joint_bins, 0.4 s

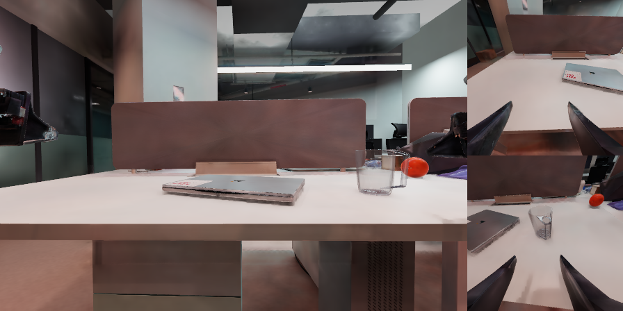R joints -28 57 9 28 -34 -7, 292 -351 99, 95 11 -29, 10 -99 -7, 67. L joints 3 5 3 -6 5 1, 245 295 130, 98 -5 -17, -5 -100 0, 88. Camera -41 -7 105, 100 2 -2, 2 -100 -1

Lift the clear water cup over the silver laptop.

122 179 160 125 108 104 167 128 128 128 128 128 128 255
